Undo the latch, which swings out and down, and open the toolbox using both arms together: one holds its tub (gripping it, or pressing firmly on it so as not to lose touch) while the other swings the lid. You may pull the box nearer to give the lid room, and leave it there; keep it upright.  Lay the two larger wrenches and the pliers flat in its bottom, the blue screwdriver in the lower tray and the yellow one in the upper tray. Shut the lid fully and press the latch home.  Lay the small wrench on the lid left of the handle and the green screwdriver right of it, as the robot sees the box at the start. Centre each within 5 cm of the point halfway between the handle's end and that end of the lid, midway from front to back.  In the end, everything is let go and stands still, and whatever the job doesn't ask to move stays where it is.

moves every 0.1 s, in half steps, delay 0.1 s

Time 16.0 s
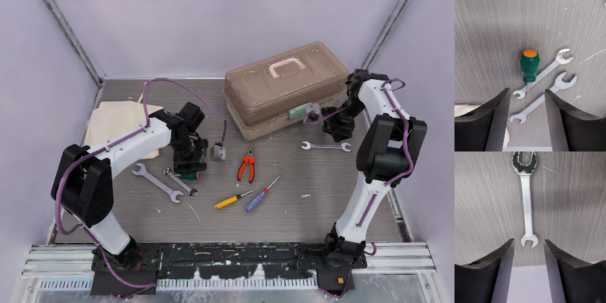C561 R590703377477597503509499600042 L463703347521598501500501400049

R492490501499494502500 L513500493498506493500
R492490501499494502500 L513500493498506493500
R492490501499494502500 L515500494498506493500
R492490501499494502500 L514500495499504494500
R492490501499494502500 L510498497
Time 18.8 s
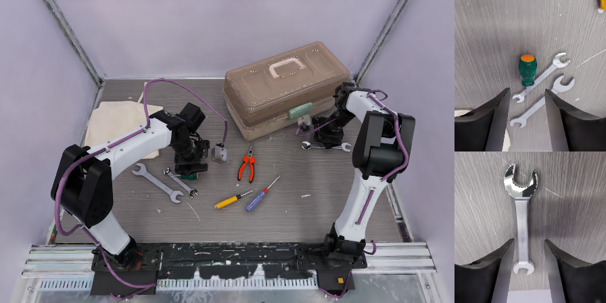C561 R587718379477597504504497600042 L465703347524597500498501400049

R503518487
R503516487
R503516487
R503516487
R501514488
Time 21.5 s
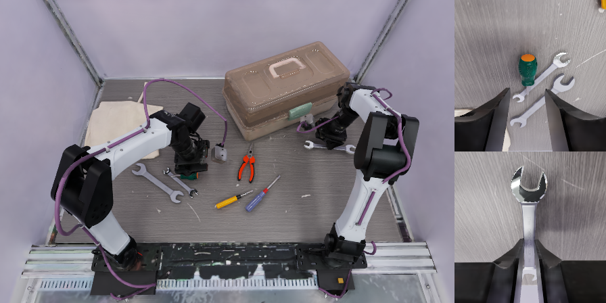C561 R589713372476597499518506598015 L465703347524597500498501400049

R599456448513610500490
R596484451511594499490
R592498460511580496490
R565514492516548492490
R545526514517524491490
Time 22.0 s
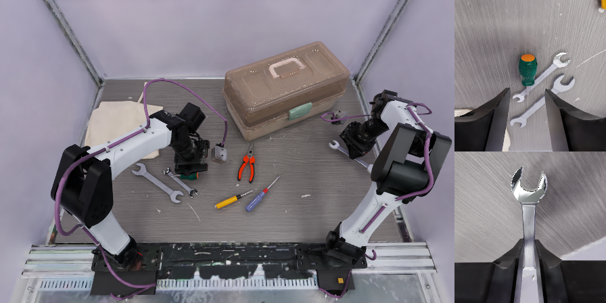C561 R605710360480597512570505572015 L465703347524597500498501400049

R524524518515508491490
R515518517512502491490
R513516515509500492490
R510518513508500493490
R510520513506500495490
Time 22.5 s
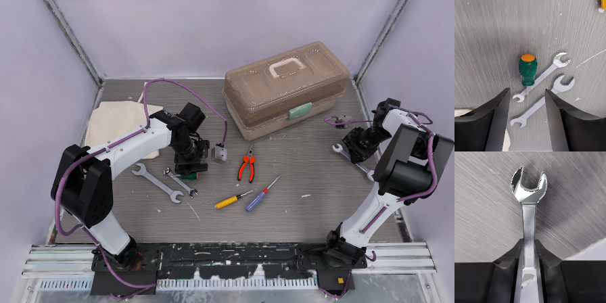C561 R608716360482597517574502567015 L465703347524597500498501400049

R512524514505500494490
R510518510
R506512505501500496490
R508504503
R509500505
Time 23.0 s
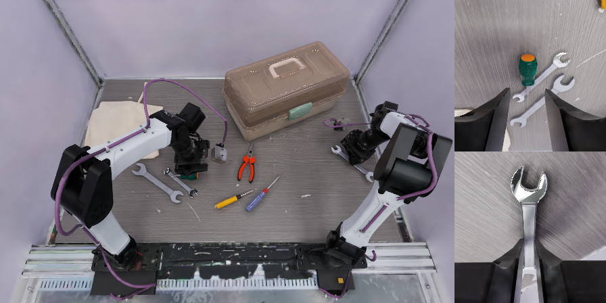C561 R608719360482597517574502567015 L465703347524597500498501400049

R509500505
R509500505
R508500506
R508500506
R508500506
R506500505
R505500504
hold
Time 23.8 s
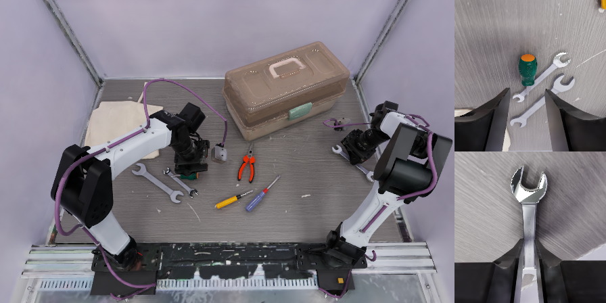C561 R609719360484597517575500567015 L465703347524597500498501400049

hold
hold
hold
R500502500500500500518 L519518508501498498500
R500500500500500500518 L536536515505496496500
R500502500500500500517 L538558517505498496500
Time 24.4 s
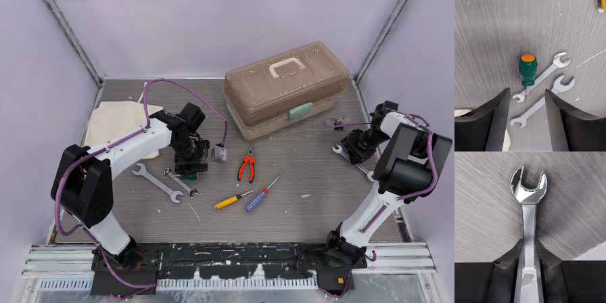C561 R609719361485597518575499567023 L466703347524597501498501400049

L531578516
R496482492498500503500 L514580511
R492464484495500504500 L505568509500498500500
R491444483494500505500 L504552508
R491422485495500504500 L504542508500498500500
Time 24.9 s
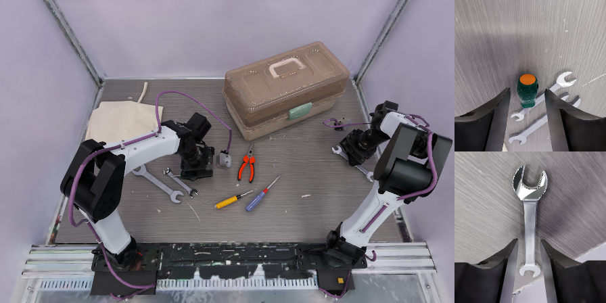C561 R609719359484597516575501567032 L468714347524597501497501400049

R502424507503500500500 L504540508
R508432522511500496500 L504540508
R508450519511500496500 L499534504
R505462514510500497500 L497526500496498502500
R504464511508500496500 L497520500
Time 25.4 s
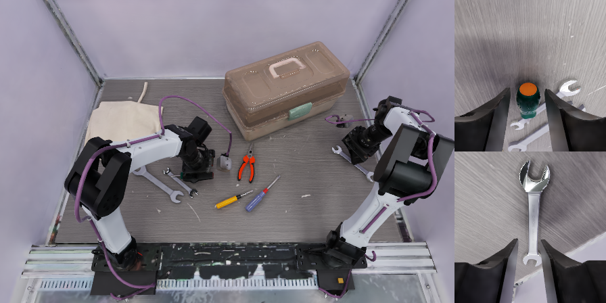C561 R608714359483597515575503567032 L468718347524597501497501400049

R503464512508500496500 L498516503
R503464512508500496500 L498516503
R504464511508500496500 L499516502
R504466511508500496500 L499516502
R504474511507500498500 L499516502
R502488504 L499514502
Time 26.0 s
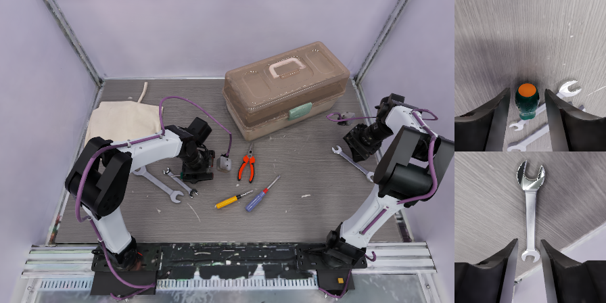C561 R609710360485597518575499566032 L468719346524597500497501400049

L502508504
R498506496 L502500504
R498506499 L502498504
R498506499 L502498504
R498506499
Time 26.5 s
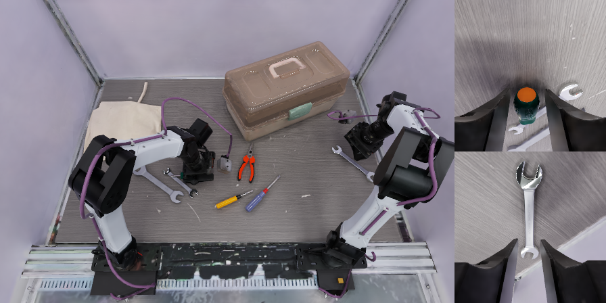C561 R609709360485597518575499566032 L468721347523597499498500400049

R498506499
R498506499
R498506499
R498506499
R498506499
R497506500
R498506499
R498506499
R500506500
R498506499
R497504500
R498504499
R498504499
R500504500
R498504499
R498504499 L500500497500500500460
L500500497500500500460
L500500497500500500463
L500500497500500500468
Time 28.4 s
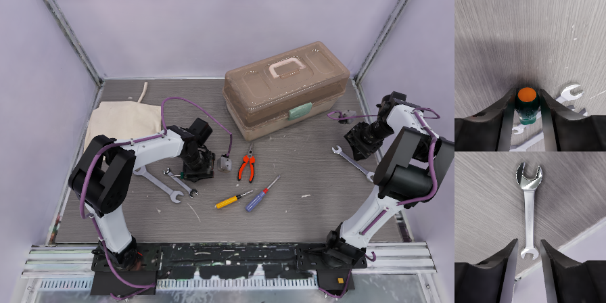C561 R609709361485597518575499566032 L468721347524597499498500400034

L500500497500500500468
L501500498500500500467
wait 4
L493472489496500502490
L486446479492500507490
L488422473494496505490
L495404471496492502490
L497408445502478501490
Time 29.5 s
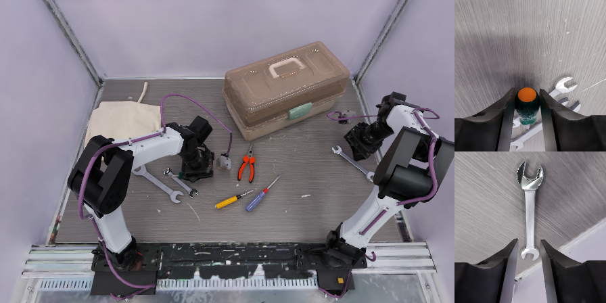C561 R609709360484597518575500566032 L467717345522598497499497400034

L504422417502466504490
L505448390501466506490
L497474376499468507490
L489496387498468506490
L489506403500468503490
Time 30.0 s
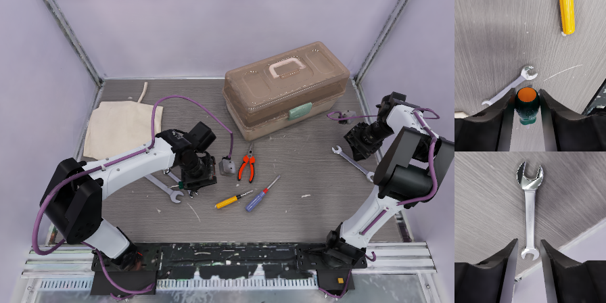C561 R609709360484597518575500566032 L471705330524597502513499401034

L496516431506474499490
L502524451509480495490
L507536478511488493490
L508544496511494493490
L505540506511496496490
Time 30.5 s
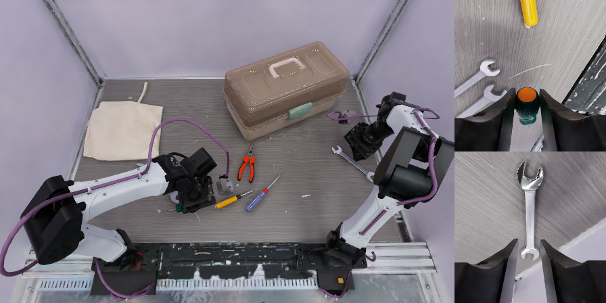C561 R609709360484597518575500566032 L470710316523597503523497403034

L502536507508500499490
L502532507507500501490
L501534506
L499536504
L499536504
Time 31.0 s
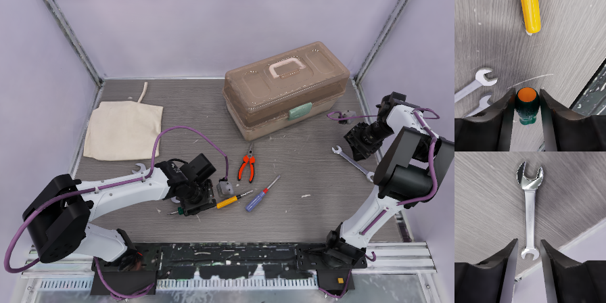C561 R609709360484597518575500566032 L470715316525597505525498403034

L496528502
L491520498504502505490
L491512498
L493508499
L493508499
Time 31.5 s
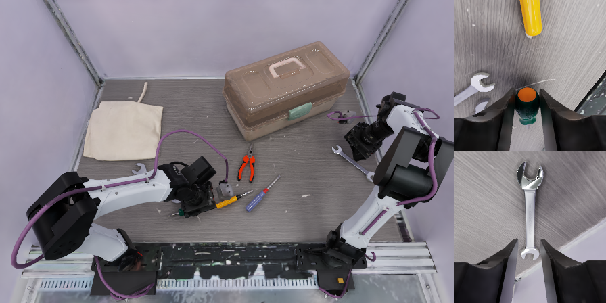C561 R609709360484597518575500566032 L470718316525597505525498403034

L493508499
L493508499
L493508499
L493508499
L494506498
L497504500
hold
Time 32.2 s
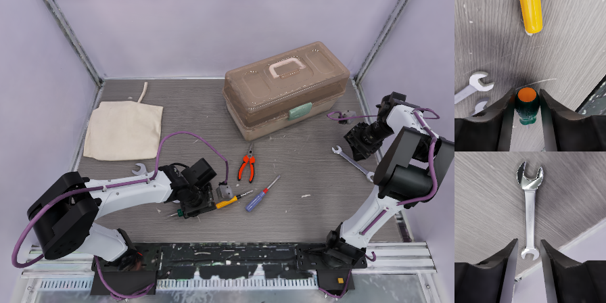C561 R609709360484597518575500566032 L469719316523597506524500403034

hold
hold
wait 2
L500500500498500499518
L500500500498500499518
L500500500498500499517
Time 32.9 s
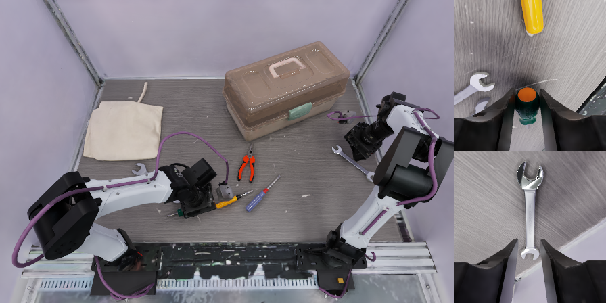C561 R609709360484597518575500566032 L469719316523597506524500403041

hold
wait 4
L503500500
L495478491496500502500
L484454482492500507500
L485424483492498507522
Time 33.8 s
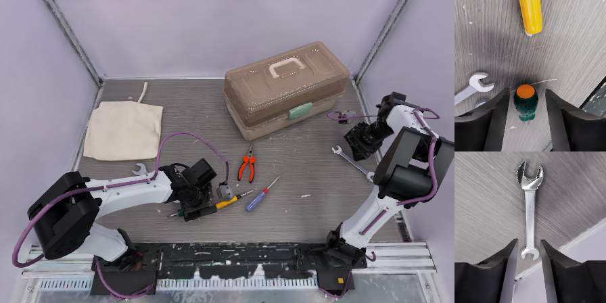C561 R609709360484597518575500566032 L469719316522597505524499403051

L493396489495494504522
L535388533514476485516
L565398566528456474500
L598416602539434459500
L623426631549420450500
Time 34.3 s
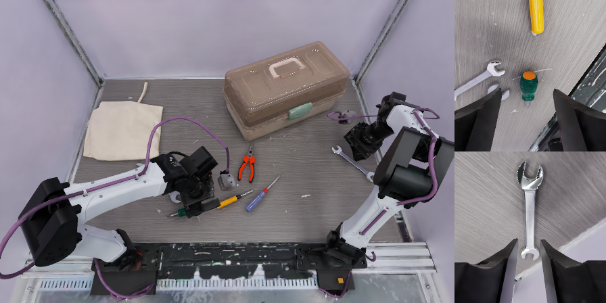C561 R609709360484597518575500566032 L473705320527596511532502405072

L636436644552418449500
L639442646551420451500
L635444648551420454500
L631440650553418455500
L627434649555414449500
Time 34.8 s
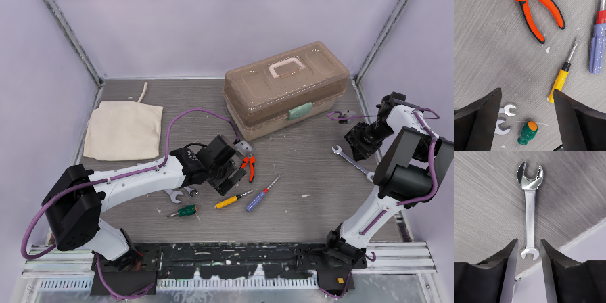C561 R609709360484597518575500566032 L494701340534583544568511427072

L621428647556412445500
L604436627551420444500
L589442610547430446500
L570464580537448453500
L556482559531462461500
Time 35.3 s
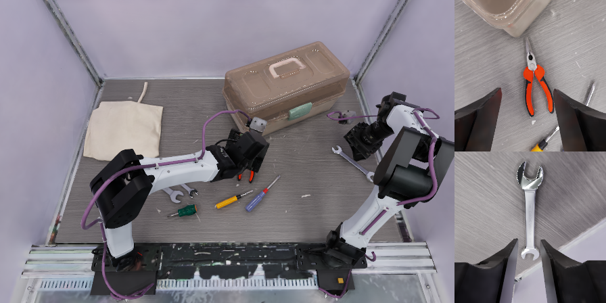C561 R609709360484597518575500566032 L513700361526563573592507461072

L534488534521476473500
L521484519514486485500
L513476510510490490500
L508474509509490492500
L507474508509490492500
